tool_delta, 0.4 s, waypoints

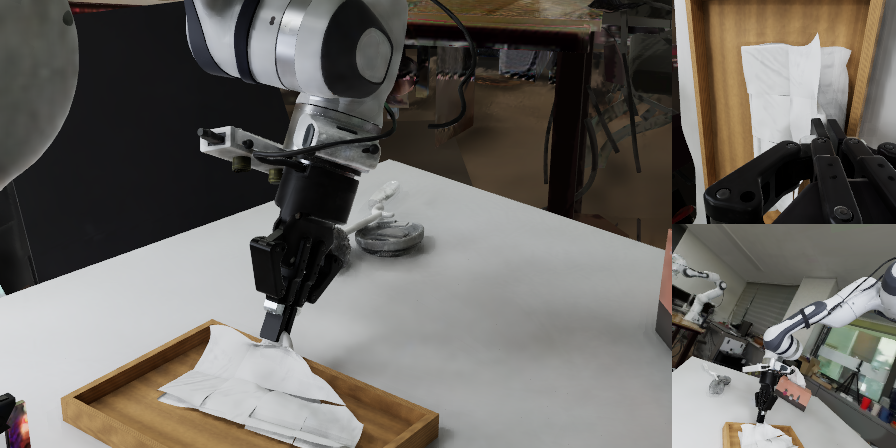R -59 526 963, -29 88 -38, 53 48 70, 8. Camera 578, 0 40 92, 100 0 0

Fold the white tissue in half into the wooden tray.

R501498498500500500493
